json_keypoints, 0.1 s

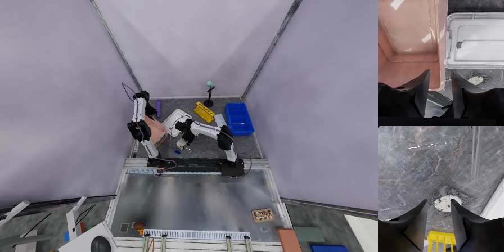R 177 40 109, -17 7 -98, 53 85 -3, 37. L 345 348 194, 5 6 -100, 78 -62 0, 33. Camera -164 12 955, 49 4 -87, 1 -100 -4
{"right": {"points": [198.0, 31.5, 227.1, 162.1, 16.3, 110.1, 192.4, 64.5, 108.4]}, "left": {"points": [338.0, 340.6, 313.8, 365.2, 331.9, 194.3, 324.0, 364.8, 194.2]}}

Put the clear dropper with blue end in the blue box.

{"right": {"points": [187.7, 71.5, 212.7, 158.2, 55.7, 94.0, 185.2, 106.6, 94.5]}, "left": {"points": [338.0, 340.6, 313.8, 365.0, 332.0, 194.3, 324.1, 364.6, 194.1]}}
